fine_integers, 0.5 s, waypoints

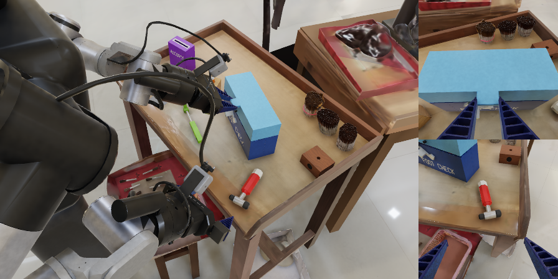R 233 -229 107, 79 11 -60, 14 -99 1, 103. L 458 -36 134, 78 -30 -55, -36 -93 0, 30. Camera -23 -537 853, 39 48 -79, 78 -63 0
23327,-22863,10687,-27584,-2063,-13742,10340,45758,-3631,13401,25795,-4769,13952,2998

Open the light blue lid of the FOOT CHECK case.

23327,-22863,10687,-27584,-2063,-13742,10340,51558,-5816,18440,25677,-4738,14128,2330
